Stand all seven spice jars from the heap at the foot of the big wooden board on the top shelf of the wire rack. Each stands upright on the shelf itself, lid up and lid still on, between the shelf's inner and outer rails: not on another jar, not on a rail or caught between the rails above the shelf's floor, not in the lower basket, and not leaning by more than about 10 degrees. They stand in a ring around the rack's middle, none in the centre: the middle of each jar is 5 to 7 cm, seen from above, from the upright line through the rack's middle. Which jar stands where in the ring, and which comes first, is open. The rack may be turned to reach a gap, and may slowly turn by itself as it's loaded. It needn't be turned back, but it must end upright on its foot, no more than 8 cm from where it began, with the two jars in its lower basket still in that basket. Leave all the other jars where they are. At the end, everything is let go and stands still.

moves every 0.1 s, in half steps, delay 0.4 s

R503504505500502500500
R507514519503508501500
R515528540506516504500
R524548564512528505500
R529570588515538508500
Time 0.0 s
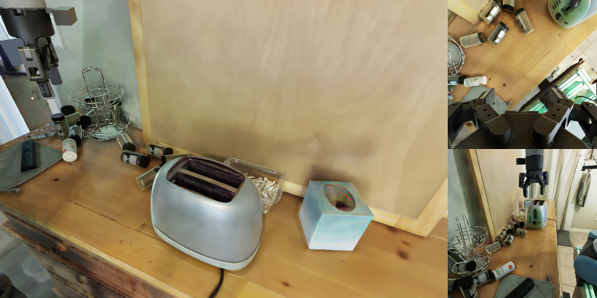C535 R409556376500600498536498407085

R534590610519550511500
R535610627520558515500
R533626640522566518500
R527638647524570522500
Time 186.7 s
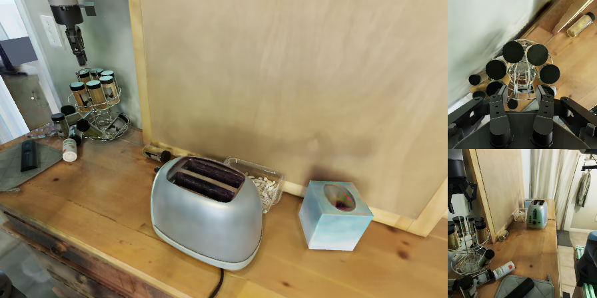C535 R386561451501600505540504408046

R502522499
R502520499
R502518499
R502516499
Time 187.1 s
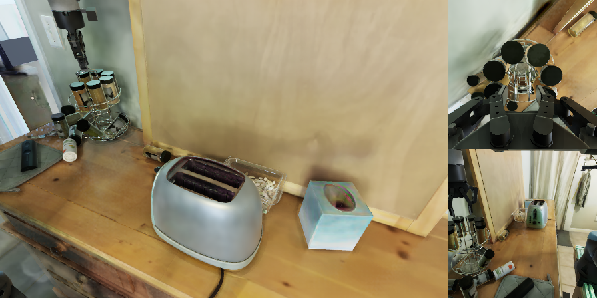C535 R386564451501600505540504408046

R502514499
R502512499
R502512499
R502512499
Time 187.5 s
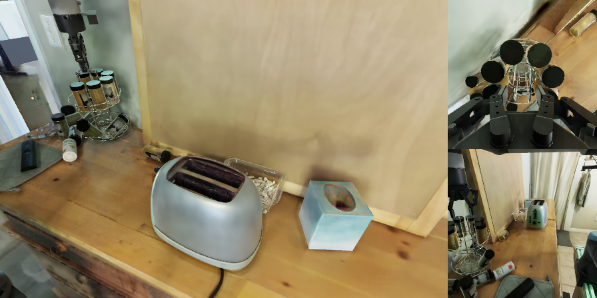C535 R387566451501600505540504408046

R502512499
R502512499498500501489
R502510499498500501489
R502508499500492500489
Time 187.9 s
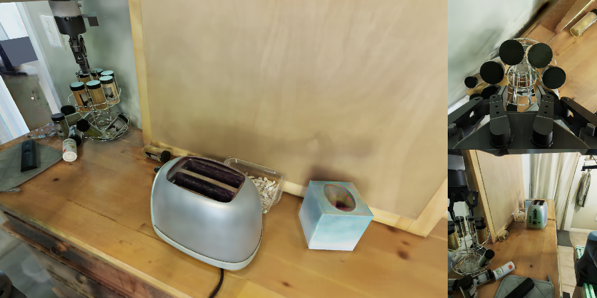C535 R387567451501600505540505408046

R501506497499484498490
R501506497499472498500
R501504497499464498500
R501504497499454498500
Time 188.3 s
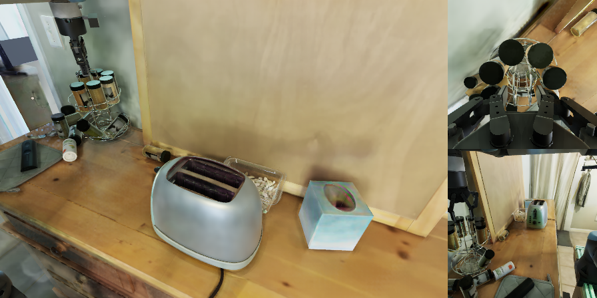C535 R387568452501600505540504408042

R503502496499448498500
R505502496499444498500
R505502496499442498500
R506502495499442498500
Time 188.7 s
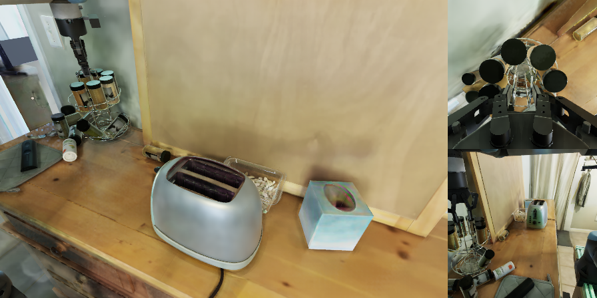C535 R387569451501600505549504413035

R505502493498440496500
R505502493498440496500
R505500493498440496500
R505500493499446498500
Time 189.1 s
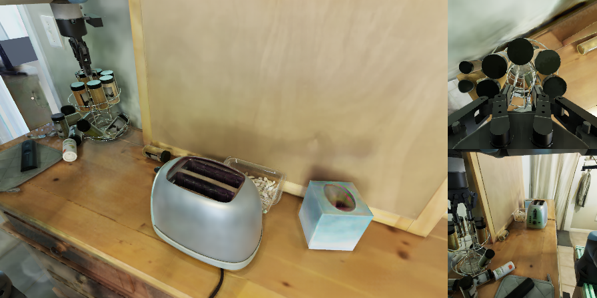C535 R387569451501600505569503428035

R506500495499454498500
R506500495499468498500
R505500496500480500500
R502500495500488500500
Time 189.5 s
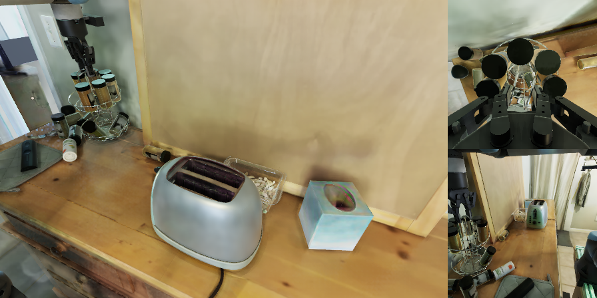C535 R387569451501600505585502447035

R502500495
R502500495
R502498495
R501498497
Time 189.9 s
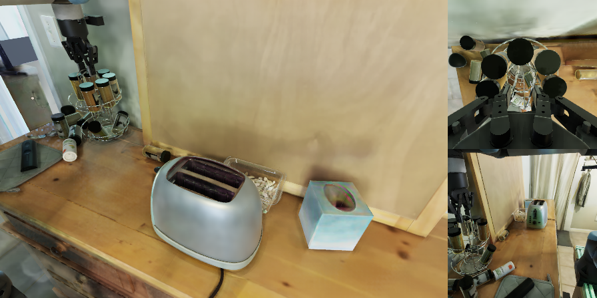C535 R388569451501600505591501458035

hold
hold
hold
hold
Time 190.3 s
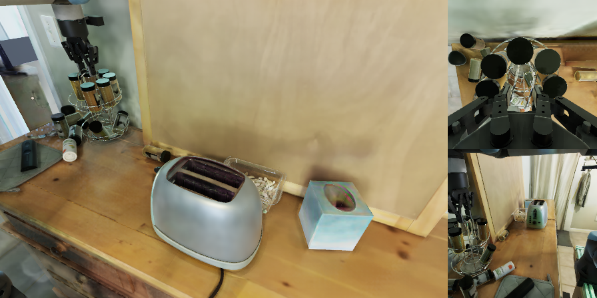C535 R388569451501600505592501460035

R500498500500502500518
R500494500500502500518
R500484500500502500518
R499472498500500500518
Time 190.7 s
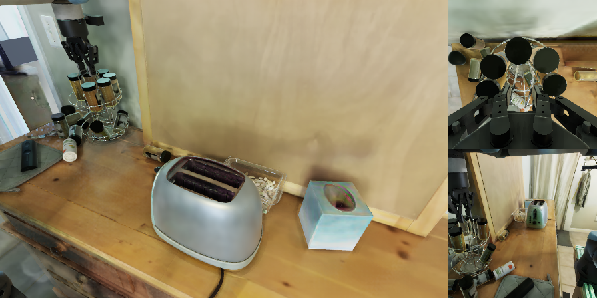C535 R388569450501600505592501460035

R499462498502500499506
R499454498
R496452495504510503500
R494452492504520505500
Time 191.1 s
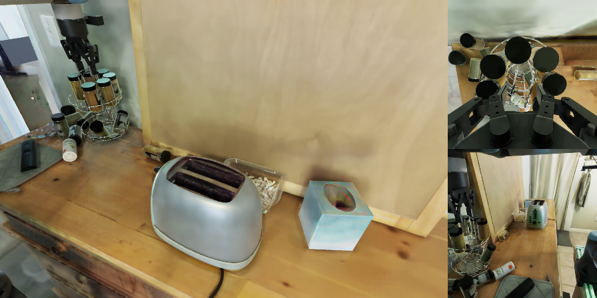C535 R388569450501600505592501460050

R489456486507534510500
R485458483509544514500
R481460480510552515500
R480462477509556518500
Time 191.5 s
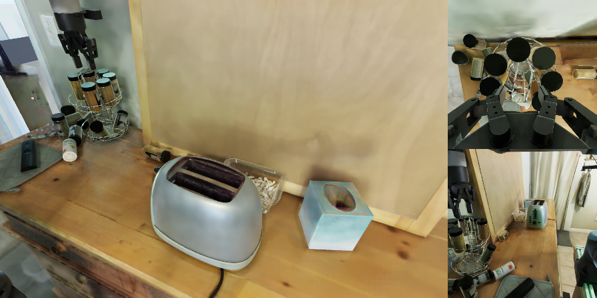C535 R388563450500600505591502458053

R479466475509558518500
R479466475509560518500
R479468475509560518500
R477468476510562520500
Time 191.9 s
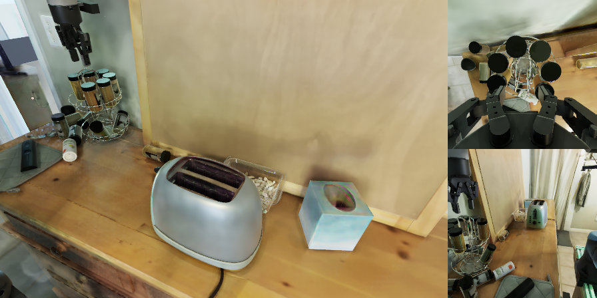C535 R386558447496600509581508442053

R477468476510562520500
R477468476510562520500
R479468475511560519500
R479468475511560517500
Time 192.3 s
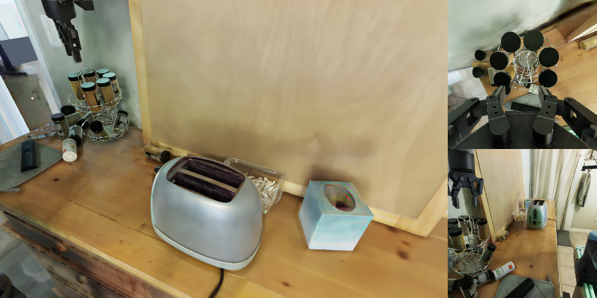C535 R383554444492599514563516424053

R479468475511560517500
R479468475511560517500
R480468477510560520500
R480468477510560520500
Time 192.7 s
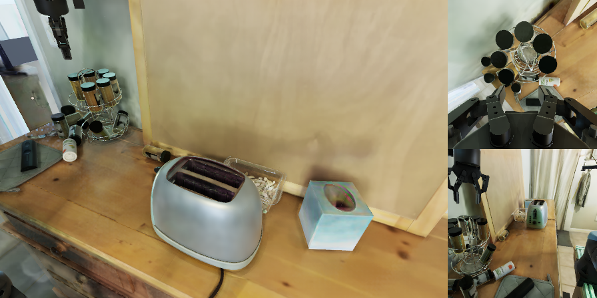C535 R380551441488597521541524412053

R480468477510562520500
R480468477511562519500
R480468477511562519500
R480468477511560519500
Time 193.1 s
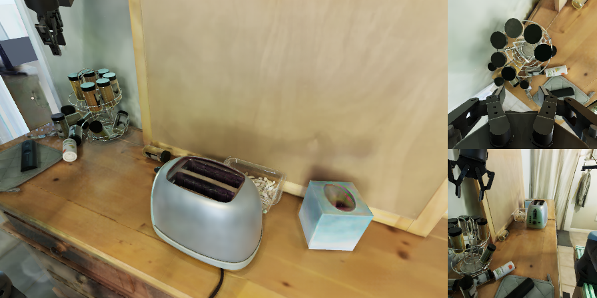C535 R378547438487595528515530406053

R479466475511560519500
R481466474509560518500
R484474481507546514500
R489484487504532509500
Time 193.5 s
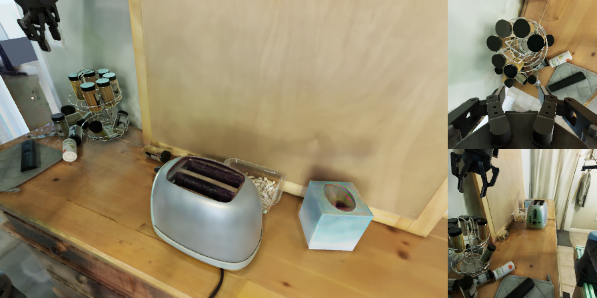C535 R376543435487593534492534406053

R493492495503518505500
R496496497501508502500
hold
hold
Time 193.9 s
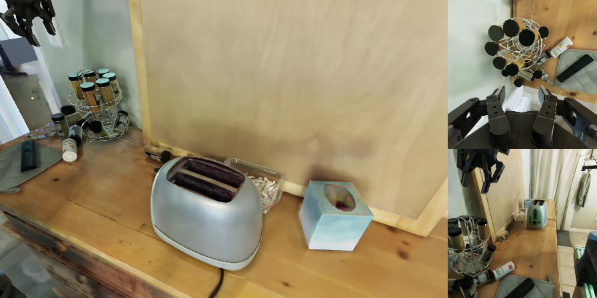C535 R373539432490591541465536413053

hold
hold
hold
hold
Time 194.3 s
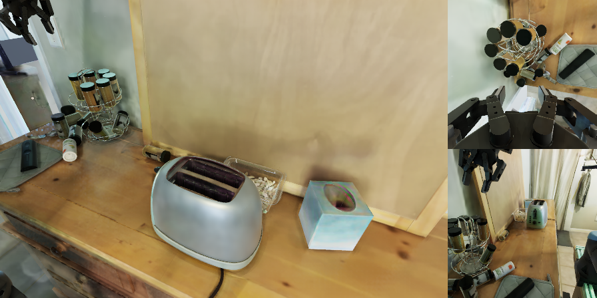C535 R373539432491590542462535415053

hold
R519518506
R570564520
R643632528497500499500
R723708525
R697684517
R650642507
R680678481
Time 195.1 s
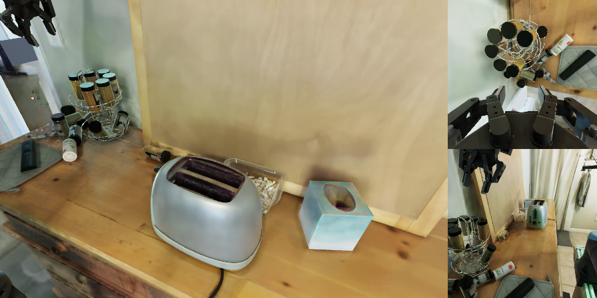C535 R377542433491590542462536415053

R720726449
R691698449
R644652454
R651670426
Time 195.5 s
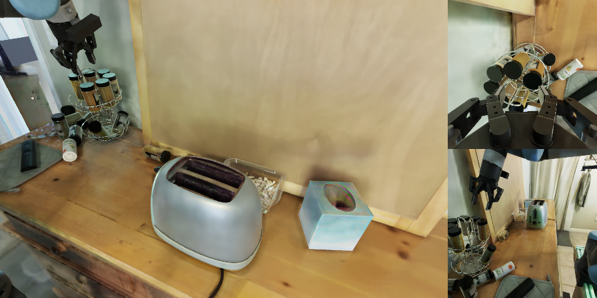C535 R400563435491591541463535414053

R657690401501500502500
R627658414
R615652406504500503500
R580614423
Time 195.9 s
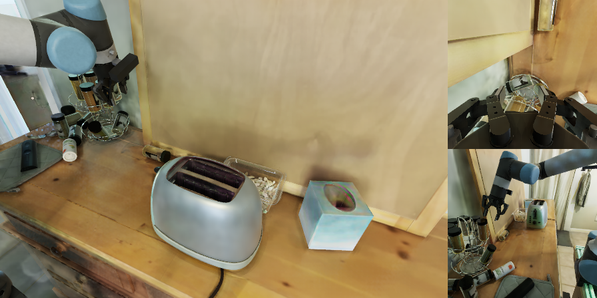C535 R422586430491591541463535414053

R551574449
R527540469
R510516488
hold
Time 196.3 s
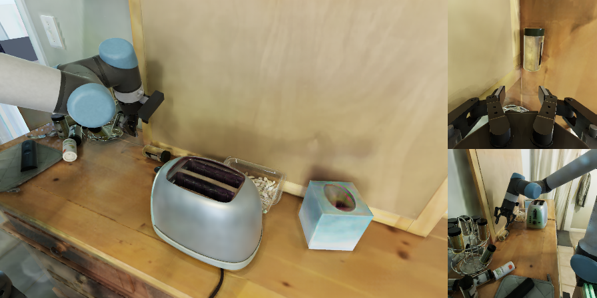C535 R437605419491591541463535414053

R496494506
R493490508
R494488510
R493488508
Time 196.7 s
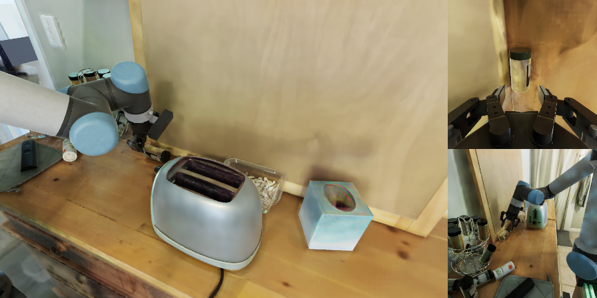C535 R443614413490590542462536415053

R495490507
R497492504
R499494503
hold
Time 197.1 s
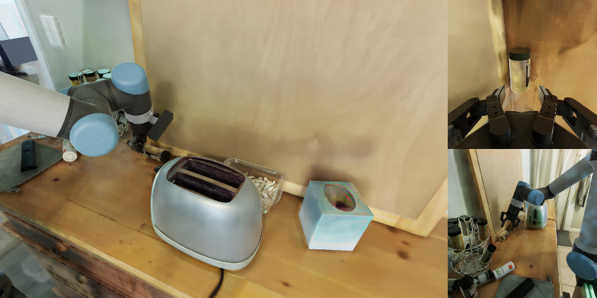C535 R443614413490590542462536415053

hold
hold
hold
hold
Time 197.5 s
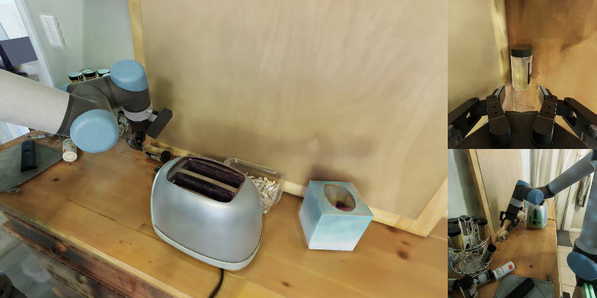C535 R442613414490590542462536415053

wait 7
R508510498
R515518499
R524524499
R529530499
R530534501
R530536503
R528538507
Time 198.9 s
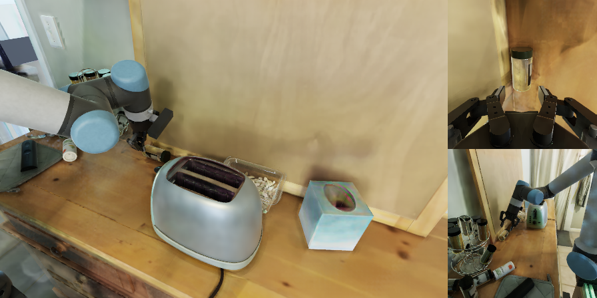C535 R443614414490590542462536415053

R525538510
R520540513
R517542516
R513542518
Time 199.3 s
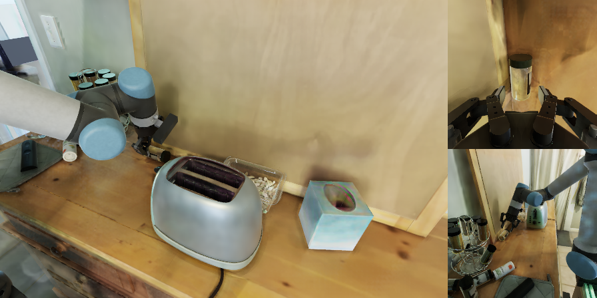C535 R446618414490590542462536415053

R511544517
R505536515
R503530512
R502522508
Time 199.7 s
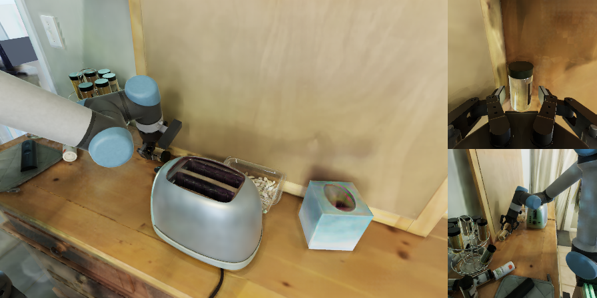C535 R449623415490590542462536415053

R501514506
R498510505500500500460
R497506504500500500460
R497504504500500500460
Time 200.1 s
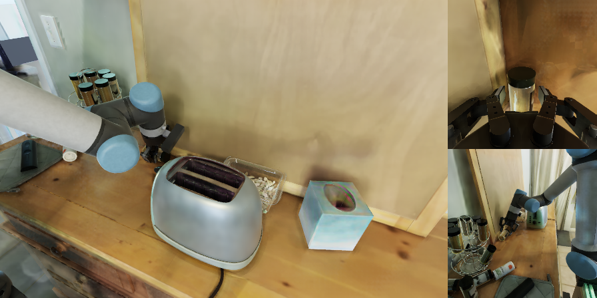C535 R450627416490590542462536415053

R497504504
R499502503498500501460
R498502501498500501460
R498502501498500501460
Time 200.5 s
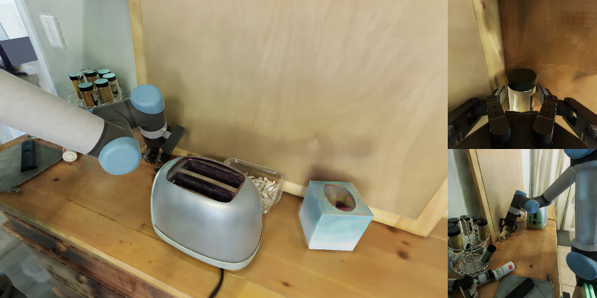C535 R450628417491590543462536415041

hold
hold
hold
hold
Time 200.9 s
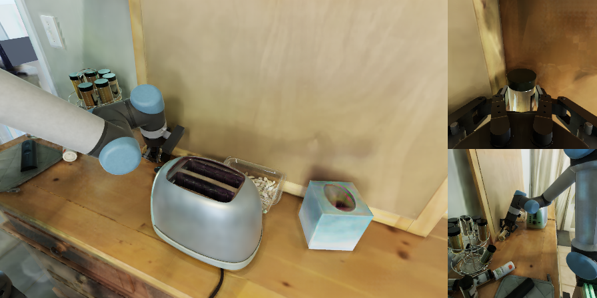C535 R450628417491590542462536415040

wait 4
R496492497
R495482494
R493472490
R494464487
R496458487
R496456487
R497454486
R497452486
R499452485501496488490
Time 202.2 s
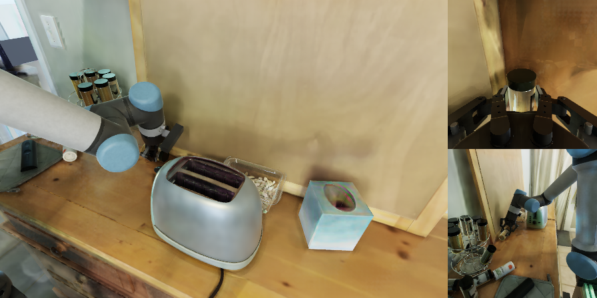C535 R449625416490590542462535415040

R499450485502492477490
R499452485503488465490
R498452483502484454490
R497454484501482448490
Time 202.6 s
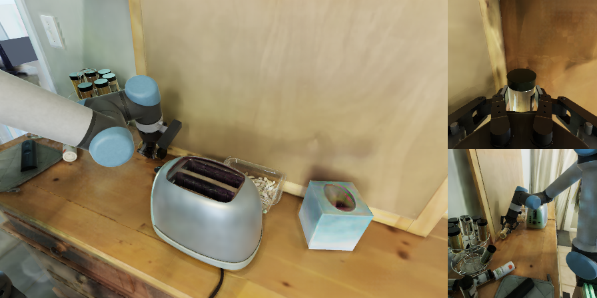C535 R448621415490590542462535414040

R497454484501482444490
R497454484501482442490
R497452484501482442490
R497462488500486455490
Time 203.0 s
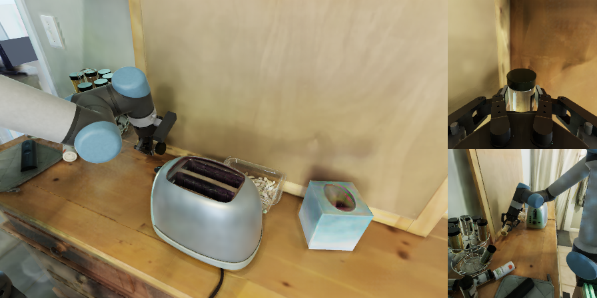C535 R448616412501591542472541413040

R498472492500490469490
R498482496500494482490
R499490498500496491490
R499492498
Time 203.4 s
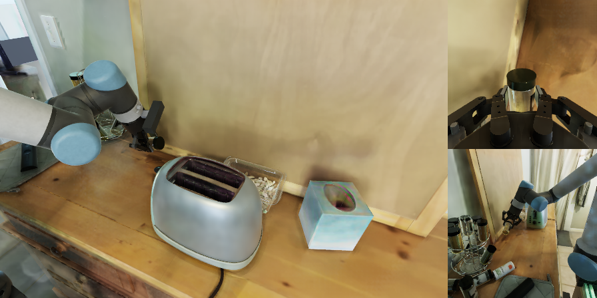C535 R447611411519588543489546412040

R500494500
R500496500
hold
hold
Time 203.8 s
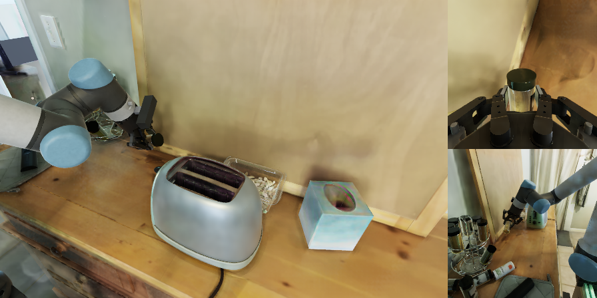C535 R447609410524587544494546412040

hold
hold
R493498504499498498490
R470490512496492491490
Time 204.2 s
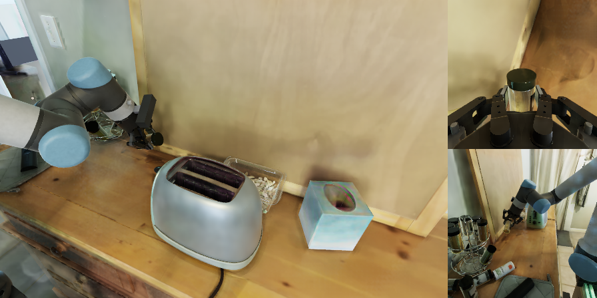C535 R447608410525586544495546412040

R438476523490482480490
R397460535484472468490
R357440541478460455490
R322420540477452444490
R294398534477446434490
R276380520482442426490
R325402510487456442490
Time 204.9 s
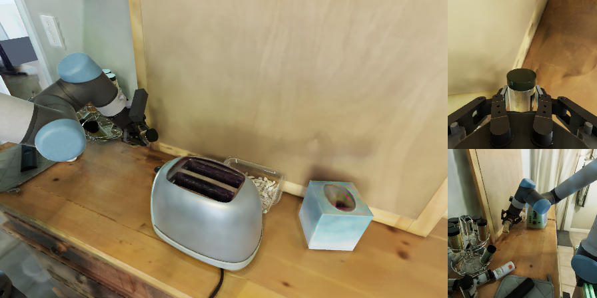C535 R441606413528586542504543410040

R322392495492456442490
R321384480496458442490
R316374465501456437490
R318370451503458438490
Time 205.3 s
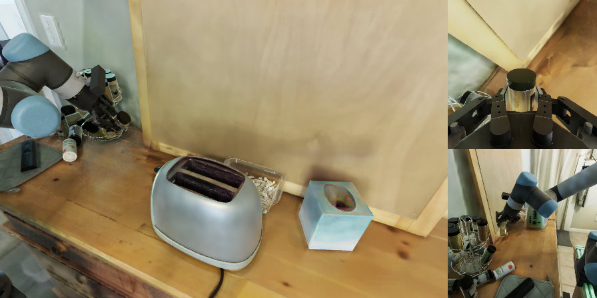C535 R418595417540581542533530410040

R336376442509462445490
R366394443509468454490
R401420452508478467490
R437448466506486479490
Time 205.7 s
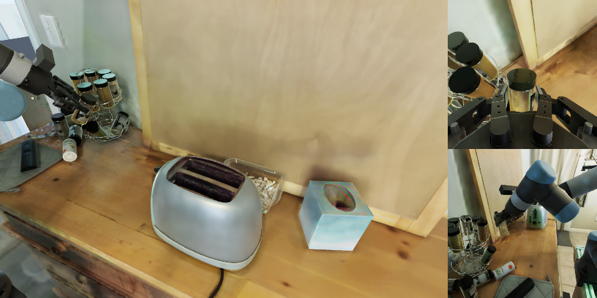C535 R396581416551571548555516418040

R464470480503492488490
R481484489502496495490
R491494495
R496498497
